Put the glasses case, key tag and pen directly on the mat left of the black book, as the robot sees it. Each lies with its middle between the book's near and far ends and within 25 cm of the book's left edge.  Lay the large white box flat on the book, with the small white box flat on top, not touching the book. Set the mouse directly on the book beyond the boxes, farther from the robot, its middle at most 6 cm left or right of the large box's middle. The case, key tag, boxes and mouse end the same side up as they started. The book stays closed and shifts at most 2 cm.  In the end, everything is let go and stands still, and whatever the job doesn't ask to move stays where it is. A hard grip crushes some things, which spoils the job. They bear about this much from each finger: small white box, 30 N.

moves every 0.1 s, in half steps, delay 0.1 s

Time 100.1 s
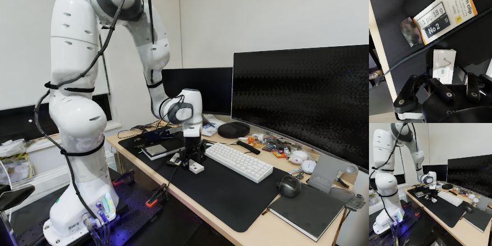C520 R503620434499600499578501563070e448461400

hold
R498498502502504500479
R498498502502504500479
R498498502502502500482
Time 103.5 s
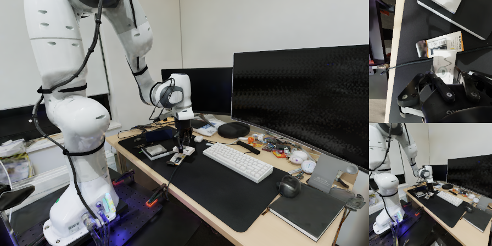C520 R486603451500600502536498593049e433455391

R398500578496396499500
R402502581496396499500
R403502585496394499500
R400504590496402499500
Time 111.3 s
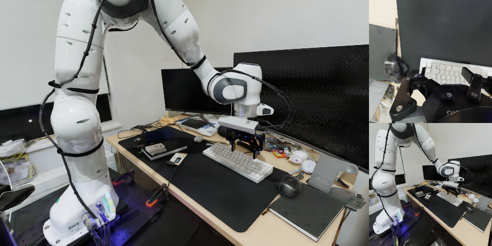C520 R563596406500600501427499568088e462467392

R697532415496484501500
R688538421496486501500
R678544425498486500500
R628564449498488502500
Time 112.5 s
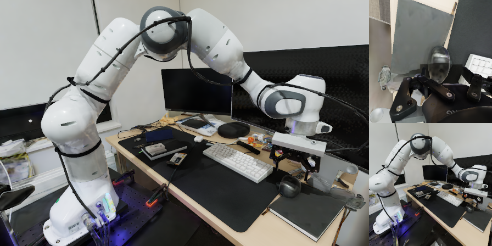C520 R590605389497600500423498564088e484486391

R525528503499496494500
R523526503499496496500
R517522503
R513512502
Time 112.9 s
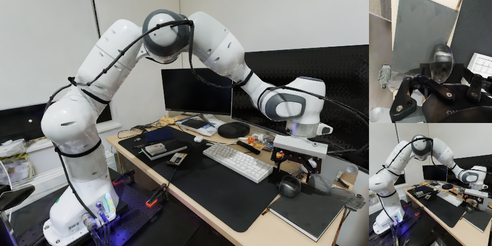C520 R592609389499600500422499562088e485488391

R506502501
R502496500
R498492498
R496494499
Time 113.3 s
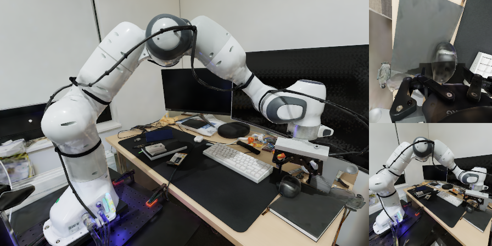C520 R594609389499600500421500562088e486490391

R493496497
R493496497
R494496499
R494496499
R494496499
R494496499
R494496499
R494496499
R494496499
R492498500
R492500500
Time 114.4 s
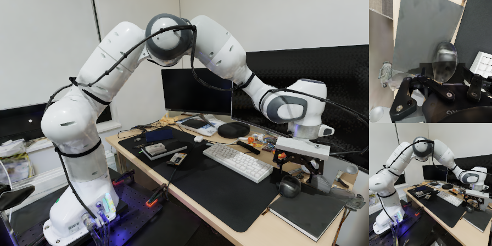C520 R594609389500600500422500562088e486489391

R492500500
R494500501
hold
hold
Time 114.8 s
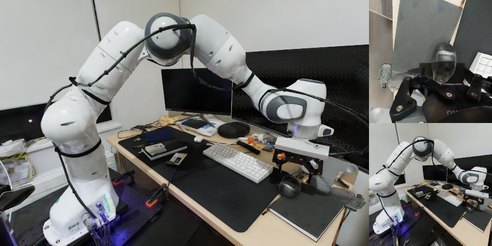C520 R593609389499600500422499562088e485489391

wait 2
R494516509500508500500
R490532518500514500500
R490548518500518498500
R495556515497518496500
R506556507497514495500
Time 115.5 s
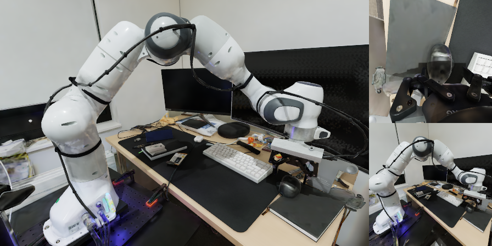C520 R589612391497600501425497566088e485489392

R511554502497510495500
R516548499497508495500
R518542500497508495500
R520532500497506495500
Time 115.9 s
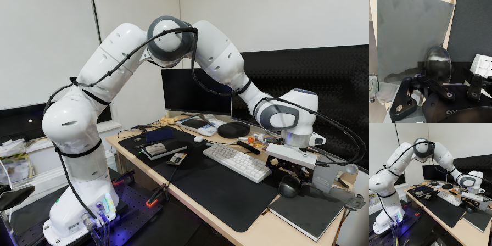C520 R588618391497600501426497567088e486491393

R523524501499506494500
R523520501499506494500
R523518503499506494500
R523518501499504494500
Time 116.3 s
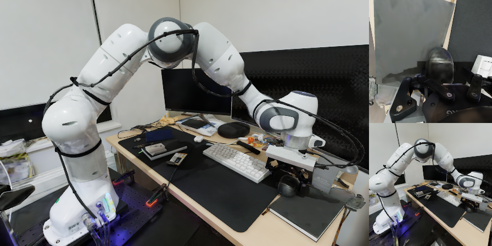C520 R588618391497600501427497568088e487492393

R523518501499504494500
R521516502499504494500
R517512503
R513506503
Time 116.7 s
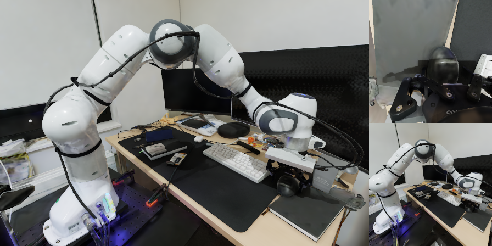C520 R590620391499600500428499569088e487493393

R509500502
R504496501
R502496500
hold
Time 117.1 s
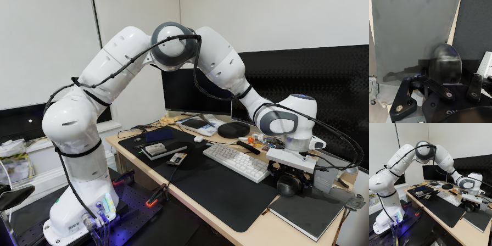C520 R591621392500600500428500569088e488494393

R498498498
R495500497
R495500497
R495500497
R496500499
R496500499
R496500499
R496500501
R496500501
R496500501
R496500501
R496500501
R496500501500500502472
R496498501500500502472
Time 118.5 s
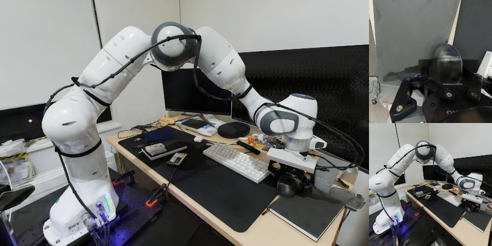C520 R591621391500600500428500569085e488494393

R496498501500500500475
R496504501498498500485
R498506498498498500486
R498506498498498500486
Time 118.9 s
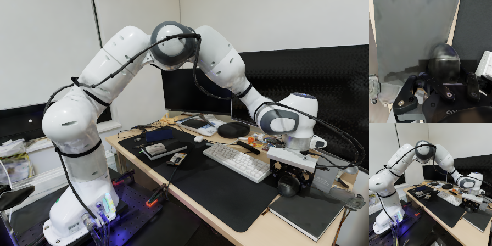C520 R591620392500600501428499570074e488493393

R498506498498498500486
R498506498
R498506498
R498506498
R498486498
R500468500
R500452500
R502436500
R502436500
R504444497
R503456495
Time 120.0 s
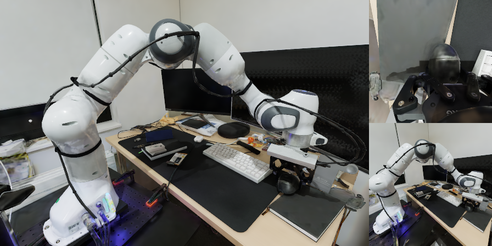C520 R591616392499600501428499569074e487492393

R501466494
R501470494
R501470494
R501472494
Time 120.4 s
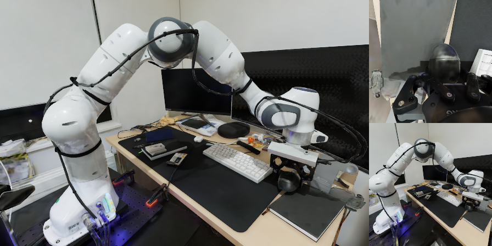C520 R591614392499600500427499569074e486490393

R501478496
R500488498
hold
R496504501
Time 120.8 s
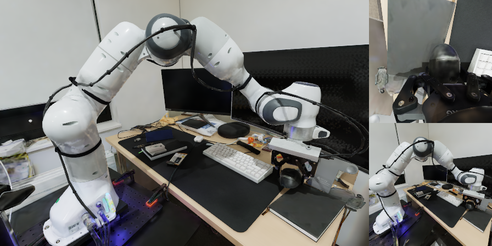C520 R592611392499600500427500569073e485489393

R496506501
R498506500
hold
hold
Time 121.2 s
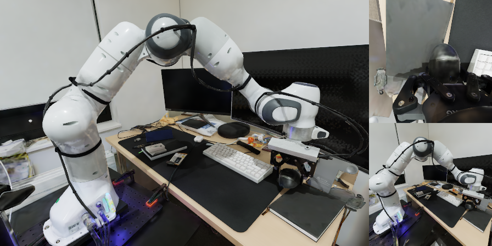C520 R591612392499600500428499569073e485489393

R504500499
R504500499
R504500499
R504500499
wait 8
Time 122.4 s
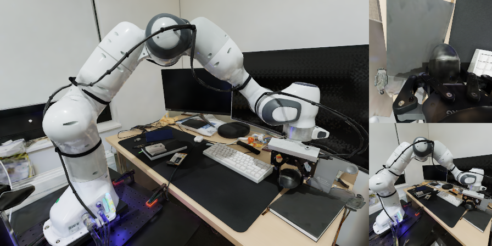C520 R591611392499600500428500569073e485488393

hold
R500480500
R500460502
R473440526500496500490
R445426552500490502490
R400438590501480504490
R363454616501472504490
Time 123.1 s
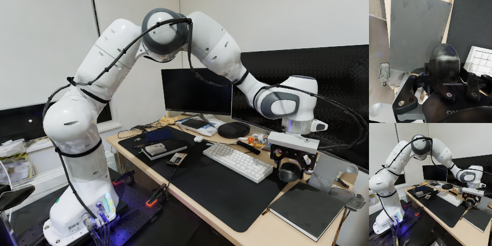C520 R589604397501600499424502566073e480484395

R341472629501466504490
R331484633503460504490
R330490629502454502490
R334490624502450502490
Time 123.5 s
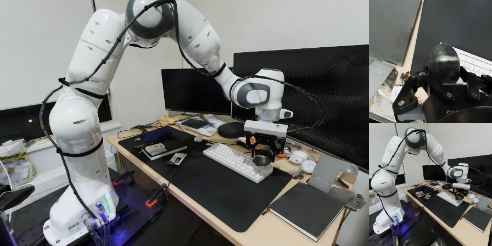C520 R566602421499600499412500548073e468472399

R339490621502446500490
R343488620502444500490
R345486620502440500490
R347486619504440499490
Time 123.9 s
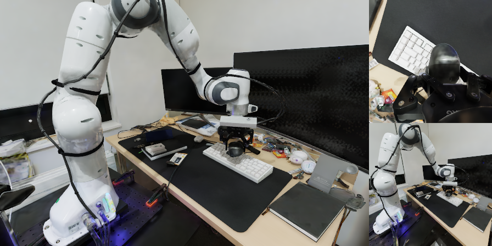C520 R543602441499600498402500522073e457466401

R351486618504438499490
R355488618502440500490
R359488617502440500490
R361488618502440500490
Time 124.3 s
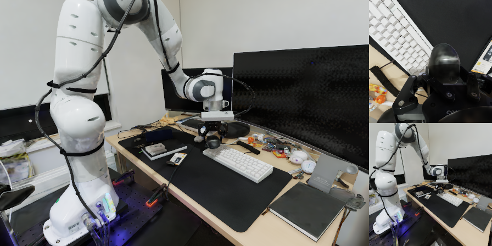C520 R524601459499600499400499496073e450463403

R361490620502442500490
R363490620502444500490
R366492622502448500490
R368492621502452500490
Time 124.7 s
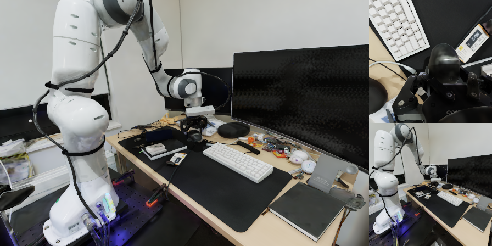C520 R499601481500600499406499466073e444462407

R372502610502458500490
R378514603502464500490
R412538559500474500490
R441560520500482500490
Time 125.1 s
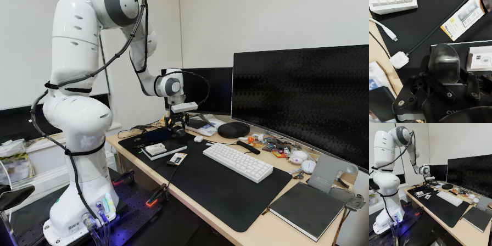C520 R480603494500600500414500449073e441463411

R472570493500490500490
R490570482
R497558484
R502544491
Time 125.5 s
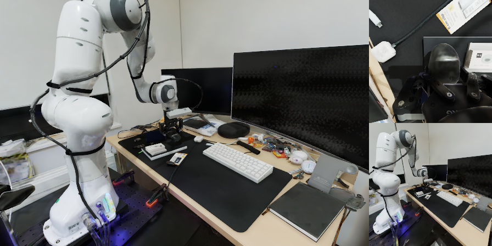C520 R476612491500600499416500446073e442465414

R505532497
R506524499
R506516501
R506512501
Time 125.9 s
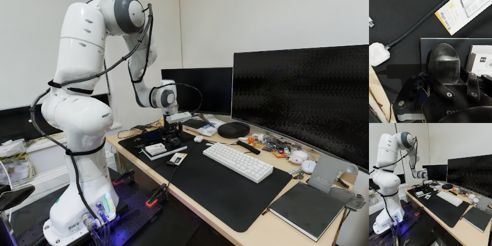C520 R476615491500600499416500445073e443466416

R507508503
R509506502
R509504502
R509504502
R506504501
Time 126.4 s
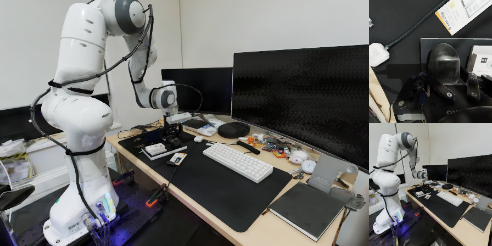C520 R477615491500600500416500446073e443466416

R504504501
R503504504
R503502504
R503500504
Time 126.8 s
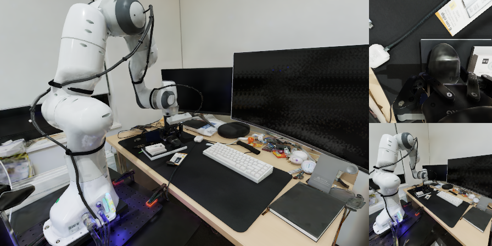C520 R477616491500600500416500446073e443467417

hold
hold
hold
hold
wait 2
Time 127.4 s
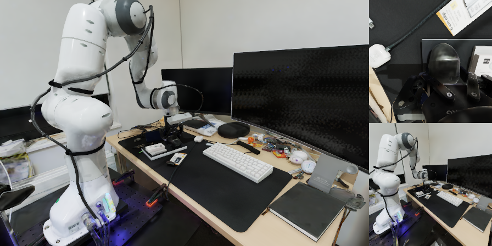C520 R477616491500600500416500446073e444467417

hold
R498500498500500500515
R498500498500500500515
R498500498500500500515
R498500498500500500507
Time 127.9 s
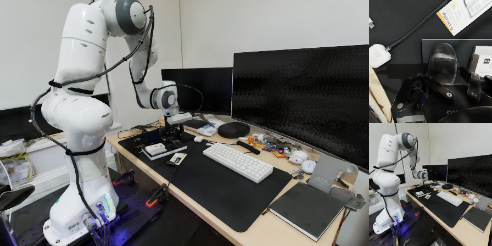C520 R477616491500600500416500446089e444467417

hold
hold
R498478498
R498458498
R498416498
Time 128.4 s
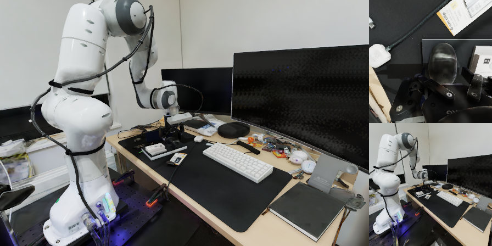C520 R478614492501600500416501446088e442465415

R497376495
R494358491
R491356487
R487380484
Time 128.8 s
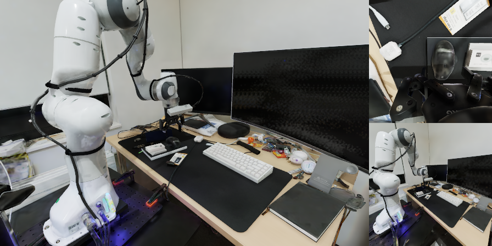C520 R479600493502600501416502447088e439462409

R484408483497500507500
R482444483497498507500
R485470485497498507500
R485486489497496507500
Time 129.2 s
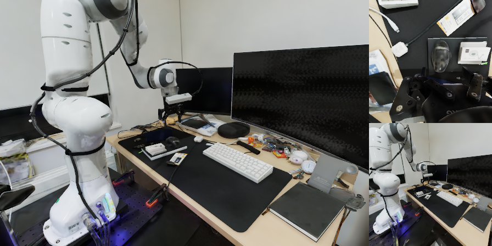C520 R479589492503600500415503447088e434458403

R485490489499496506500
R486490491499496506500
R486490491499498506500
R488490490499498506500
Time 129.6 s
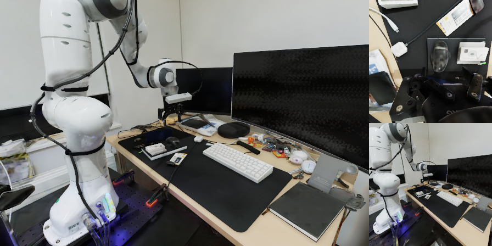C520 R478589492501600500415501447088e434458402

R491490494
R495492495
R497496496
hold
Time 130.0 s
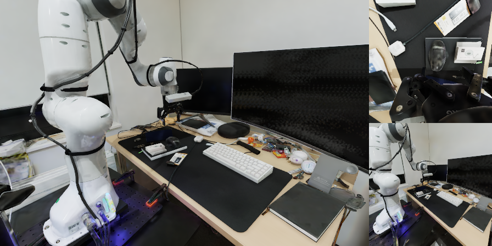C520 R477588492500600500416500446088e433457402

R499504496
R500504498
hold
hold
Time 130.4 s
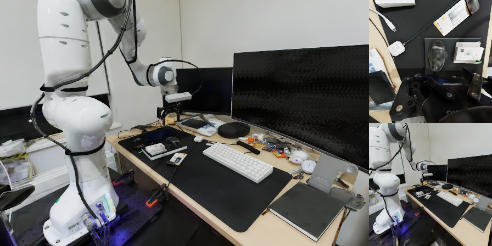C520 R477588491500600499416499446088e433457401

hold
hold
hold
hold
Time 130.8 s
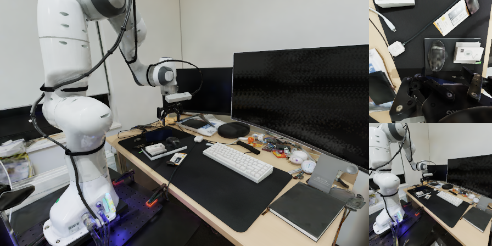C520 R477588491499600499416499446088e433457401

hold
hold
hold
hold
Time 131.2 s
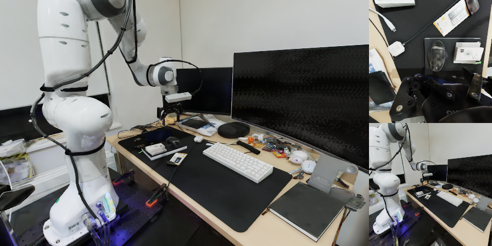C520 R477588491499600499416499446088e433457401

hold
hold
hold
hold
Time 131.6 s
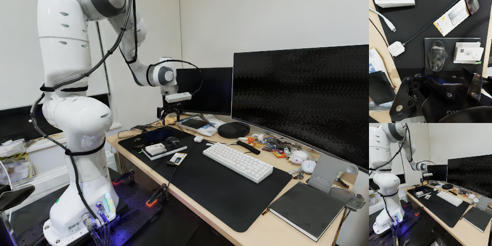C520 R477588491499600499416499446088e433457401

done
